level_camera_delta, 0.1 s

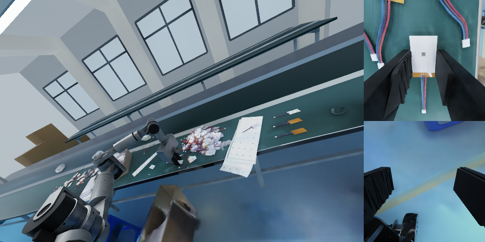R 415 897 -107, 13 96 24, 85 2 -52, 72. L -270 505 556, 1 100 0, -33 0 -94, 27. Base. Head 41 34. Camera 517, -20 42 88, 90 43 0

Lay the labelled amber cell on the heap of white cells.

R500501499500500500500 L499498500500500500497 E500500
